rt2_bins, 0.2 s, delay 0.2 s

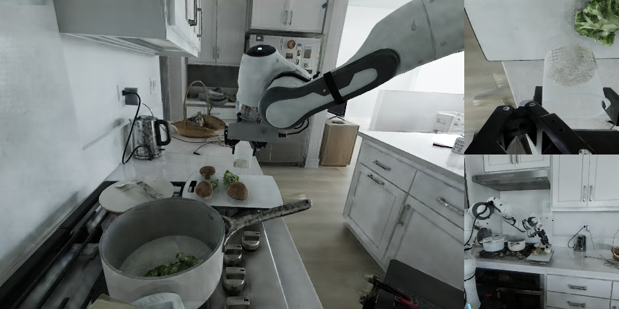R 664 11 149, 32 -32 -89, 76 65 4, 63. Camera 225 584 408, 61 -71 -35, -75 -66 5

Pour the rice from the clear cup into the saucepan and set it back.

0 120 149 135 138 135 123 73
